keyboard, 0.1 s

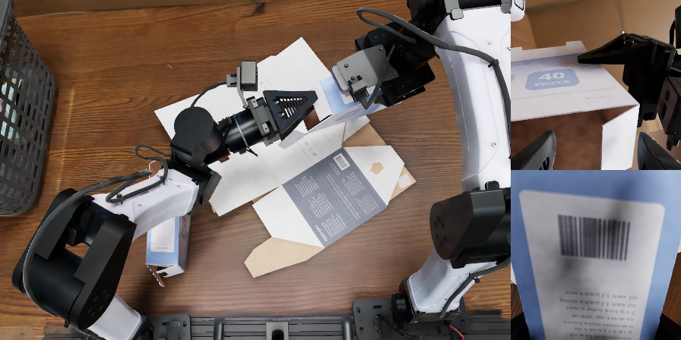R 146 622 366, -26 95 14, -41 -25 88, 61. L 39 619 329, 92 -10 37, 0 -97 -25, 51. Camera 870, -7 94 33, 100 7 0

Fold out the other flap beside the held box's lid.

R> x41 L> r1 x1
